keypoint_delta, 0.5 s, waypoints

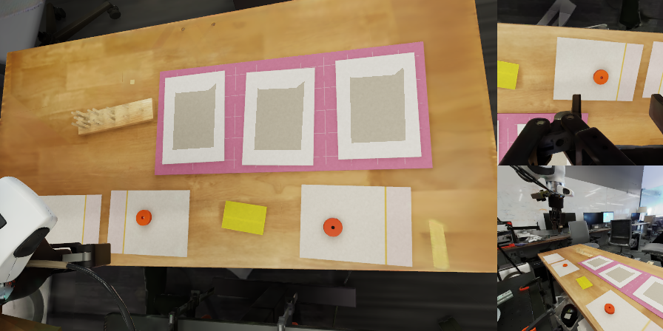R -363 417 -53, -18 98 -4, -98 -18 -9, 61. Camera 706, -26 95 16, 97 26 0

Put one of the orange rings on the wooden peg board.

R398703546540489502546518521
